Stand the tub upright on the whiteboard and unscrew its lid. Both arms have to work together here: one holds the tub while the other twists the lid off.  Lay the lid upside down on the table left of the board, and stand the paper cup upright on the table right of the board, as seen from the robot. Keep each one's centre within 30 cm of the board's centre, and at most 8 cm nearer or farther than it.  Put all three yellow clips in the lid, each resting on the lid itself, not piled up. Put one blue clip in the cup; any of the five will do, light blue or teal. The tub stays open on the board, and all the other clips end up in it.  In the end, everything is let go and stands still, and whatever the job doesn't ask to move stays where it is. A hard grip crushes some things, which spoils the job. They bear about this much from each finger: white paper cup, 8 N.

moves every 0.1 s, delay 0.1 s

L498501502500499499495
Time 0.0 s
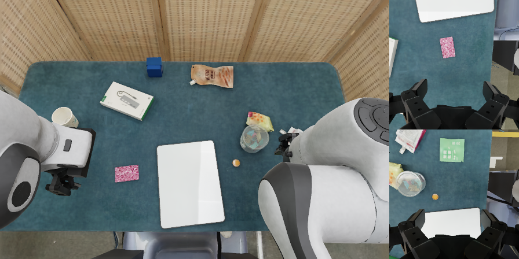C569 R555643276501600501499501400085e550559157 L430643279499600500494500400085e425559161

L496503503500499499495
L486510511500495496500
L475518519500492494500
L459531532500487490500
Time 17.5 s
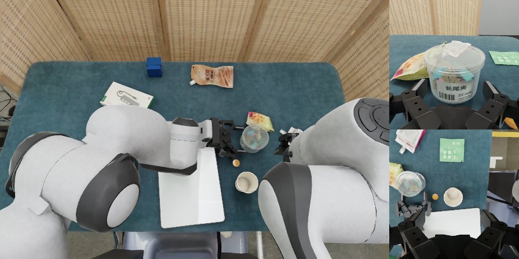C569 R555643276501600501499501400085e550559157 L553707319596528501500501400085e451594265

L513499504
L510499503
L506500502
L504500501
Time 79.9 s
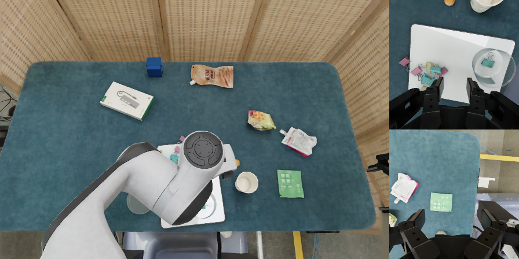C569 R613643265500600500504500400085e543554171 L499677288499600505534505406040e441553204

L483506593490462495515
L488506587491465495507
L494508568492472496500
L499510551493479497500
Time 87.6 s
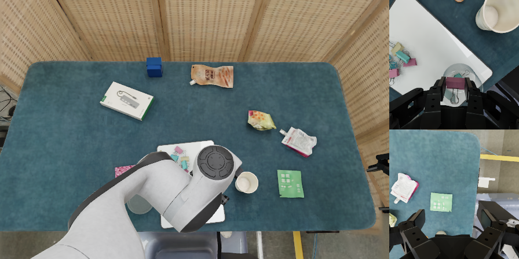C569 R613643265500600500504500400085e543554171 L513686265502600497572496431029e442553205

L485509482503497503490
L485519492502497502490
L486536495
L487550496
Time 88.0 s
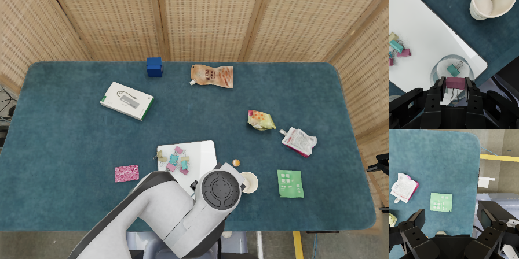C569 R613643265500600500504500400085e543554171 L511687261500600502573501432029e443553201

L491551495
L495548492495499499490
L498533492494499498490
L498521493495498498490
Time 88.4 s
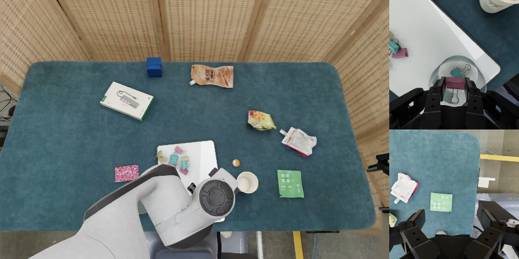C569 R613643265500600500504500400085e543554171 L510700261500600502573502431029e442554214

L497510496497498500490
L496504499
L495502499
L494502499
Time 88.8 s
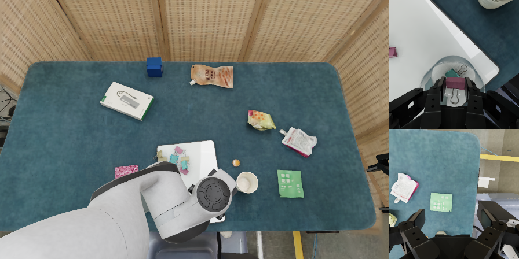C569 R613643265500600500504500400085e543554171 L511702260501600500574499432029e442555220

L493502498
L493502498
L494502498
L495502498
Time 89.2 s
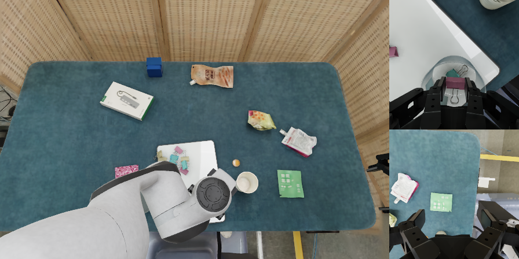C569 R613643265500600500504500400085e543554171 L510702260501600500574499433029e442555220

L496501498
L498500498
hold
hold
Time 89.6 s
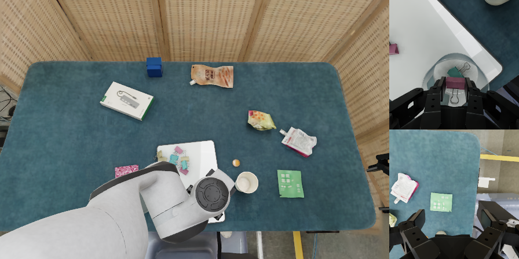C569 R613643265500600500504500400085e543554171 L509702260500600499574500433029e442555220

hold
hold
hold
hold
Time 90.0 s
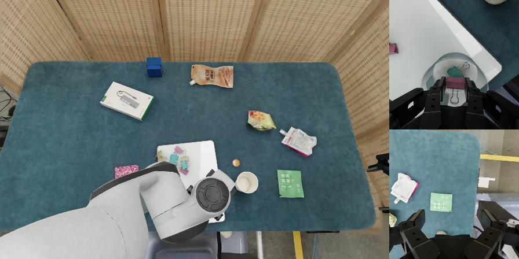C569 R613643265500600500504500400085e543554171 L509702260500600499574500433029e442555220

L500499501500500500514
L500498501500500500506
L500480501500500500506
L500463501
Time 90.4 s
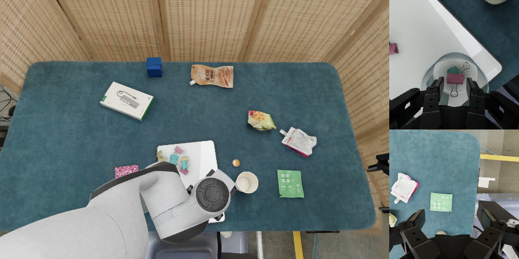C569 R613643265500600500504500400085e543554171 L509702259500600498575499434035e442555216

L494435509502500500500
L486414519505500501500
L468422541507497501500
L454438558507493501500
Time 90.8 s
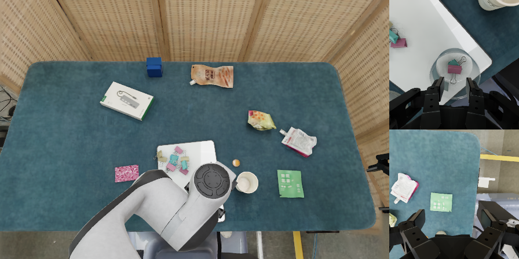C569 R613643265500600500504500400085e543554171 L507684263499600496577498437035e444553198

L441464571505489500500
L434485578501487498500
L442501570498488498522
L454510559497491497522
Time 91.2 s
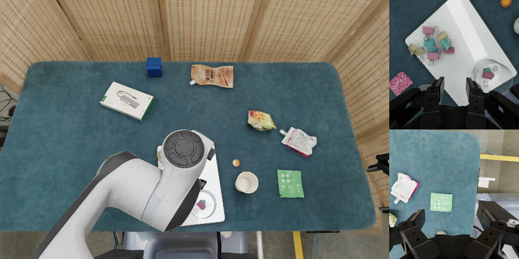C569 R613643265500600500504500400085e543554171 L487674284497600502586504449038e444553190

L478533538497496497518
L496553522498499496509
L508562511499500496500
L514563505499501495500
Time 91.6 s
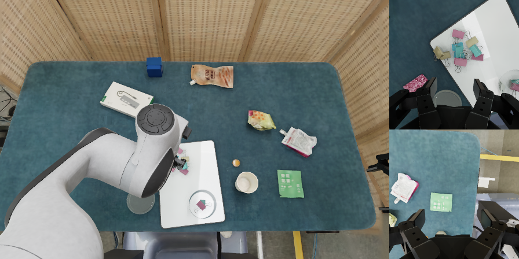C569 R613643265500600500504500400085e543554171 L478684293495600500588504453057e440553206

L514545503499500494500
L513528504500500494500
L509513505501500495500
L506505507502500497500
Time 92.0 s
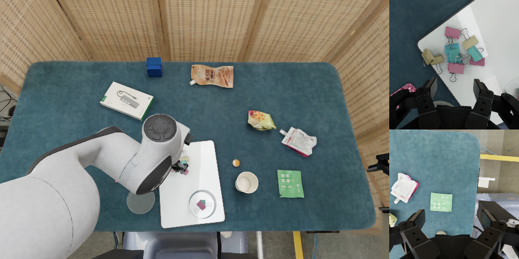C569 R613643265500600500504500400085e543554171 L480695291498600497588500452057e435554219

L505502508502500498500
L505501508502500498500
L504502506
L503503503
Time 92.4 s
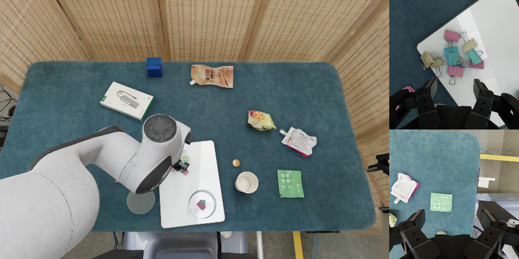C569 R613643265500600500504500400085e543554171 L481695293499600500588501452057e434554221

L502503501
L502502500
L502501499
hold
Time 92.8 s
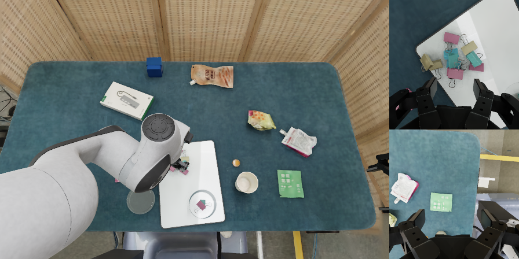C569 R613643265500600500504500400085e543554171 L481696293500600499588499452057e434555222

hold
hold
hold
L498499500
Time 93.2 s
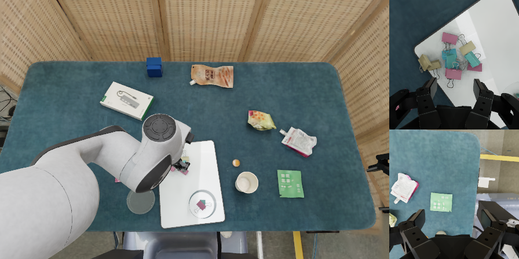C569 R613643265500600500504500400085e543554171 L482696294500600499588499452057e434555222

L498499500
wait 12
L499503499500502500500
L499506499500504499500
L498514500499508498500
L498521501499511497500
